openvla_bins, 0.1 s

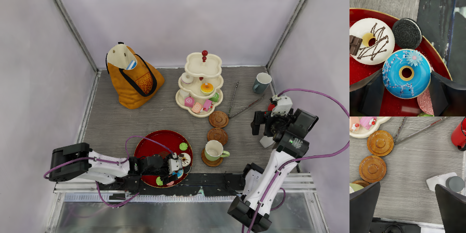R 367 27 787, -4 -42 91, 100 -9 0, 86. L 6 267 931, 84 16 53, 15 85 -50, 63. Camera 963, -4 -50 -86

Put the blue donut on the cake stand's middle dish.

128 128 128 128 128 128 255 127 127 126 128 125 129 165
